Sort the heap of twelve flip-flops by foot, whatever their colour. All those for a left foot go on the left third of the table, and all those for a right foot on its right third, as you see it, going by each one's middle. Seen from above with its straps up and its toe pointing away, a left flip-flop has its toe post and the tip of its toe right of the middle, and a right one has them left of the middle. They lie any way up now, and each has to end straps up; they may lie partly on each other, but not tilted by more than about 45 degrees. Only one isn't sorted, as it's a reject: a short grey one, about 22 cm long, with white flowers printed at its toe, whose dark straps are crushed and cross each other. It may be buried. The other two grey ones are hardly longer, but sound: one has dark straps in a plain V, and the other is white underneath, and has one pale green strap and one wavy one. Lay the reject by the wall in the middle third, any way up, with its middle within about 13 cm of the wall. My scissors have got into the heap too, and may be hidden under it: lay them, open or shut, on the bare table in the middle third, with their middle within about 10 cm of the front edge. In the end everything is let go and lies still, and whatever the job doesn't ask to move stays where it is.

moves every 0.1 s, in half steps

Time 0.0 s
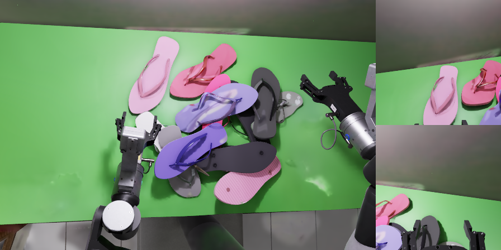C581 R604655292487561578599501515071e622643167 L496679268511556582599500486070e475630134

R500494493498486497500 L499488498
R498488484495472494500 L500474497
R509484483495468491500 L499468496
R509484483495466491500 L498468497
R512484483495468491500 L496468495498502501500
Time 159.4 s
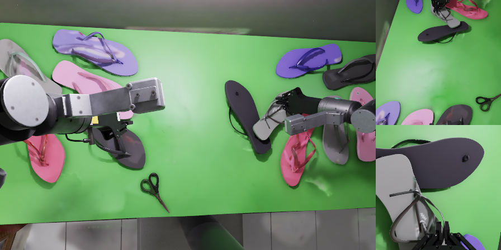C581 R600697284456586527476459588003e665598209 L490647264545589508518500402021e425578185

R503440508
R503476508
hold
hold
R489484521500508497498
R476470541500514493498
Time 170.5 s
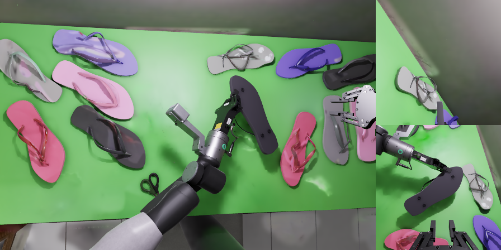C581 R604642270444582509516500599021e676580192 L562687288542529586537408513004e475641185

hold
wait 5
L494472495
L486444488
L480430487506504511497
L479432486510510523497
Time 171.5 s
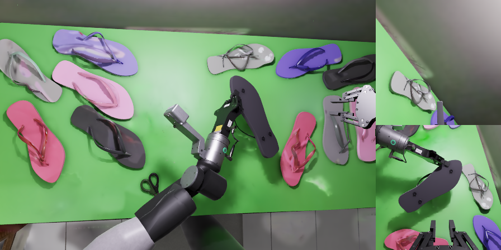C581 R604642270444582509516500599021e676580192 L559677285541531586543410512004e469638184

L478434481509512528497
L474438477509512528497
L467446470511514527497e445470494
L459456466509514528497e443466486
L448472462508512530497
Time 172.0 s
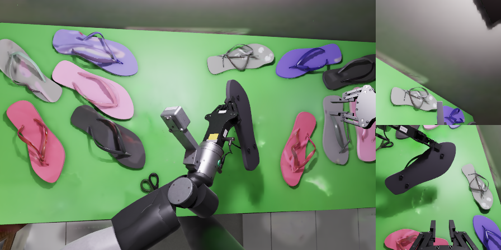C581 R604642270444582509516500599021e676580192 L551664278542535584566425498004e455630184

L447478460509512528497
L446490456508512530497
L446496453508512530497
L443500453508512530497
L443502453506512531497
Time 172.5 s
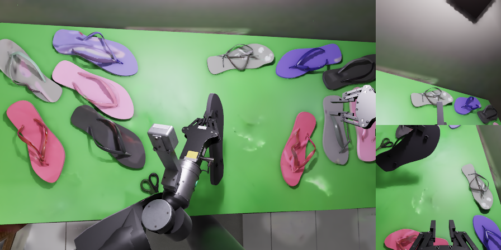C581 R604642270444582509516500599021e676580192 L536661268541539583582445485004e440617180

L443502453506512531497
L445502452508512530497
L443504453506510531497
L442504454506510531497
L439502479506512531497
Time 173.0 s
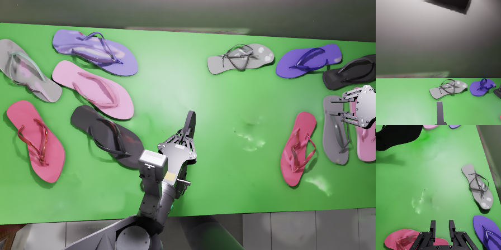C581 R604642270444582509516500599021e676580192 L522660258538543582592471473004e430601176

L431504502506512531497
L428496508509510528497
L423496501508508527497
L436498496505508519497
L441498482505508519497
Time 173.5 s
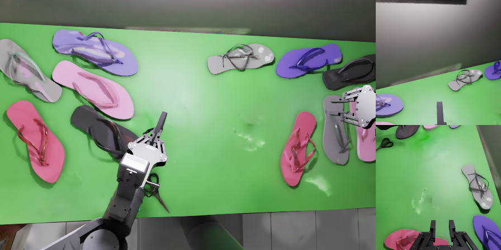C581 R604642270444582509516500599021e676580192 L505659258535546582593494464004e425583174

L438498469506508521497
L437504460503506520497
L441504452503506520497
L443504448504508522497
L444506447503508520497
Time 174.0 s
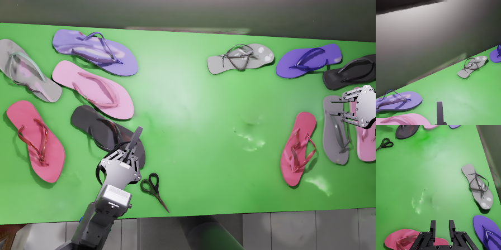C581 R604642270444582509516500599021e676580192 L491658248533547582590513457004e425567173

L446504446503506520497
L443506443503506523497
L451506447501506522497e508460517
L459506443503506523497e507468520
L466504436505510526497
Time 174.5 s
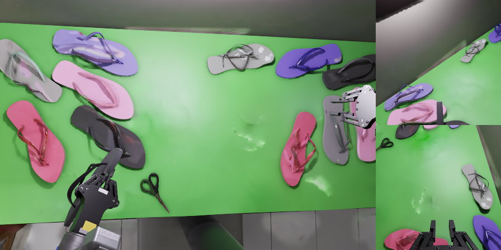C581 R604642270444582509516500599021e676580192 L480657235529548583582533453004e426557176

L475508454501506517497
L489516460500506520497
L504516456506510528497
L500534457506510528497
L493546465505510526497
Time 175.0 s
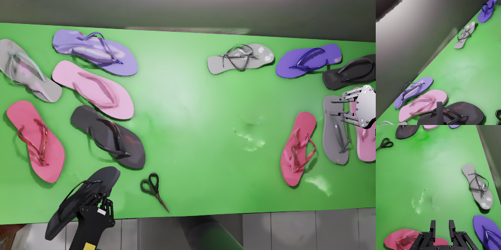C581 R604642270444582509516500599021e676580192 L478662225525549584568553449004e425562175

L485558474506510528497
L483566481506510528497
L487572490508510530497
L494572495508510530497
L499572498508510530497
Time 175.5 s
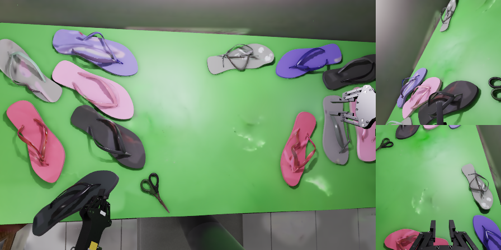C581 R604642270444582509516500599021e676580192 L476680221520550585545572447004e425578171

L498568501509510528497
L500540503505506516497
L498536501502502509497
L500540503505504509497
L501542502505504509497
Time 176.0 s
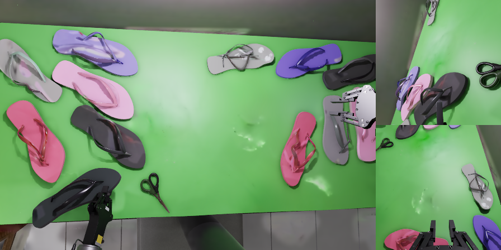C581 R604642270444582509516500599021e676580192 L476691221517548586532580449004e427590169

L497526502502502506497
L497520502
L498520501
L501520502
L500516503
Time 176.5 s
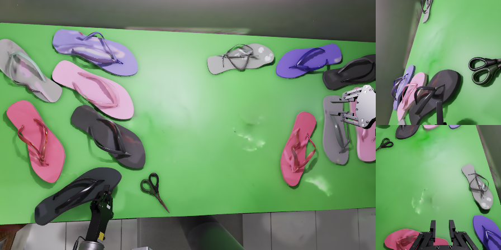C581 R604642270444582509516500599021e676580192 L476697221517548586531580449004e428595168

L500514503
L498514501
L498516501e505510486
L500514503e505508486
L497508500498500501527
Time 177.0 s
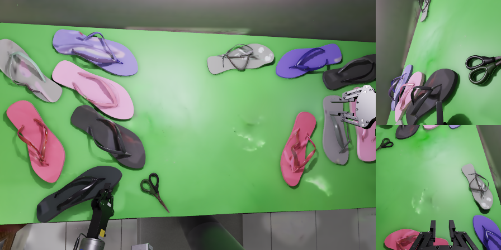C581 R604642270444582509516500599021e676580192 L476700222517548586531581449007e429598166

L499502498498500501527
L499500498500500500519
hold
hold
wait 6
L497516482
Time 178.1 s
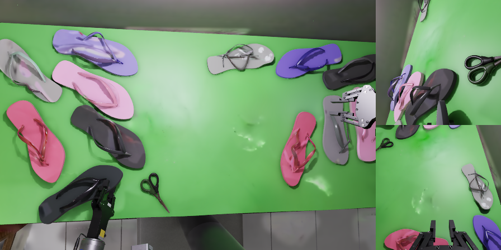C581 R604642271444582509516500599021e676580192 L475700222517548586531581449029e429598166

L493530465
L494514449
L493488445
L494466456
L496452472
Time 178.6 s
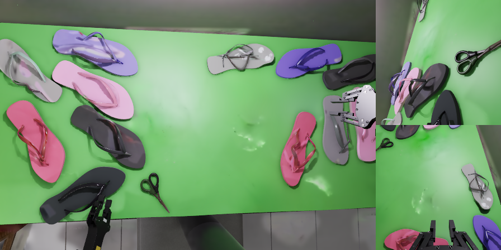C581 R604642271444582509516500599021e676580192 L473698212517548586531581450029e429596164

L499442486
L501442489
L501442492
L500442493
L500420493497500500540
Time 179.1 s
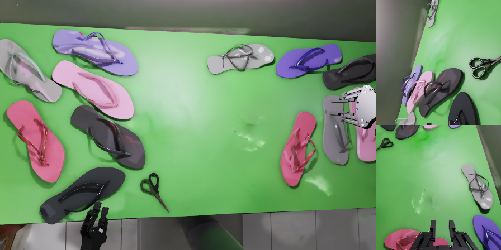C581 R604642271444582509516500599021e676580192 L473681210517547586531581450035e426583169

L501402494497500500540
L499400496498500501528
L499404496498500501509
L501446494
L502486496
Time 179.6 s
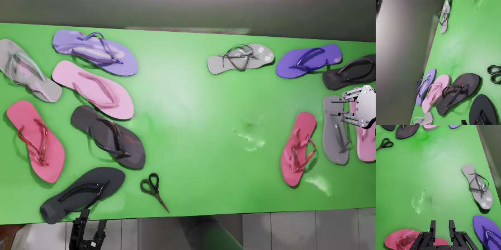C581 R604642271444582509516500599021e676580192 L473661210517548586530581450069e425565177

hold
hold
hold
hold
hold
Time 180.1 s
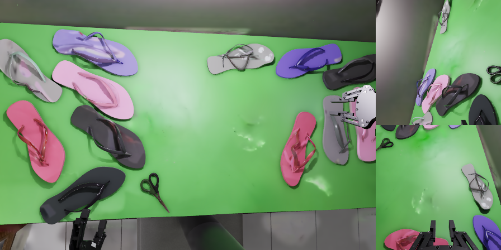C581 R604642271444582509516500599021e676580192 L473661210517548586530581449069e425565177

hold
hold
hold
hold
hold
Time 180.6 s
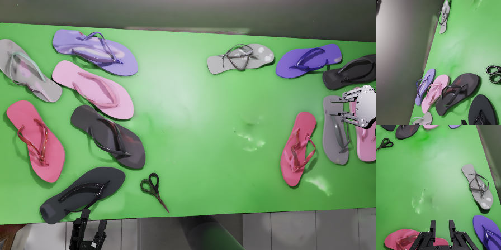C581 R604642271444582509516500599021e676580192 L473661210517548586530581449069e425565177

hold
hold
hold
hold
hold
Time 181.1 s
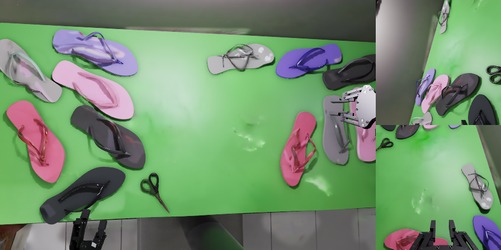C581 R604642271444582509516500599021e676580192 L473661210517548586530581449069e425565177

done
